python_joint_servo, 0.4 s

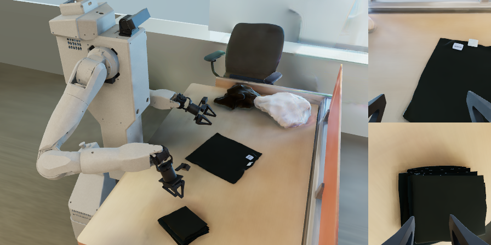R joints 11 -55 7 119 29 -51 58, 465 -383 126, 42 -7 -91, 80 -43 41, 38. L joints -31 4 2 -126 4 26 0, 449 232 131, 93 -3 -37, -3 -100 0, 89. Camera 862 -1466 1298, -27 78 -56, 95 32 0
right.servo_j([0.186, -0.962, 0.127, 2.070, 0.513, -0.893, 1.019])
right.gripper.move(0.038)
left.servo_j([-0.539, 0.072, 0.029, -2.191, 0.075, 0.461, -0.005])
left.gripper.move(0.089)

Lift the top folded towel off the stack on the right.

right.servo_j([0.137, -0.982, 0.164, 2.038, 0.618, -0.848, 1.137])
right.gripper.move(0.029)
